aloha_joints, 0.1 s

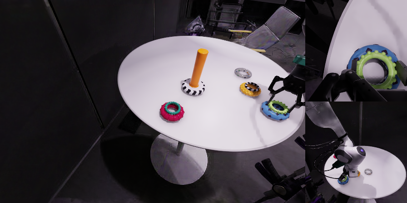R joints -11 27 -9 -133 38 132 19, 409 -77 42, -18 47 -87, 94 34 -1, 65. Camera 274 526 464, 62 -29 -73, -42 -91 1
[-0.190, 0.465, -0.150, -2.313, 0.662, 2.312, 0.329, 0.74]

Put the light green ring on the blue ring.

[-0.193, 0.461, -0.152, -2.309, 0.658, 2.306, 0.331, 0.53]
